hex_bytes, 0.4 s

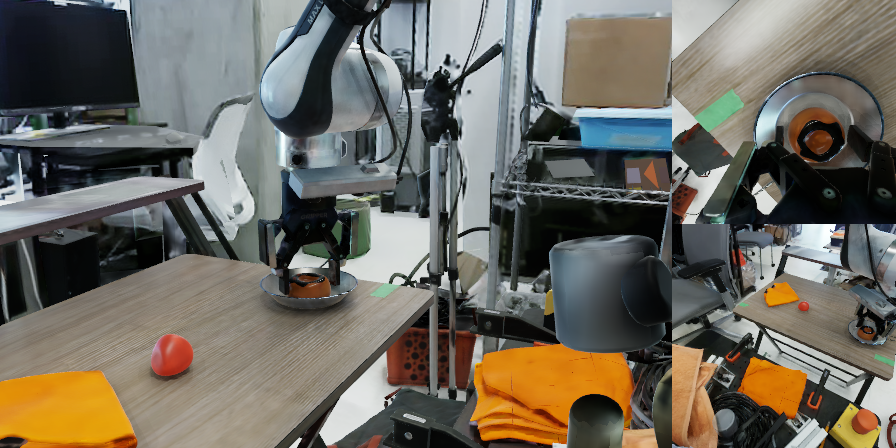R -37 301 881, 0 100 0, -87 0 -49, 74. Camera 320, 0 23 97, 100 0 0

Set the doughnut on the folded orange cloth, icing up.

8067FF7FC8008008009ED
